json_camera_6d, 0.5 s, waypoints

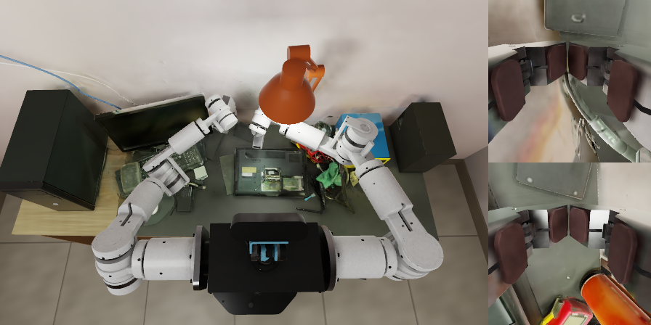R 95 -156 1463, 10 -8 99, 19 -98 -10, 15. L -64 -210 1501, 13 5 99, -33 94 0, 15. Camera 1338, -1 -38 -93
{"right": {"position": [0.095, -0.156, 1.463], "rotation": [-0.976, -0.201, 0.086, 0.193, -0.976, -0.099], "gripper": 0.015}, "left": {"position": [-0.064, -0.210, 1.501], "rotation": [0.934, 0.331, -0.136, -0.334, 0.943, -0.001], "gripper": 0.015}}

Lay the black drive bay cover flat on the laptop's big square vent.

{"right": {"position": [0.098, -0.160, 1.475], "rotation": [-0.975, -0.205, 0.084, 0.197, -0.976, -0.089], "gripper": 0.015}, "left": {"position": [-0.063, -0.211, 1.501], "rotation": [0.933, 0.332, -0.140, -0.335, 0.942, 0.002], "gripper": 0.015}}
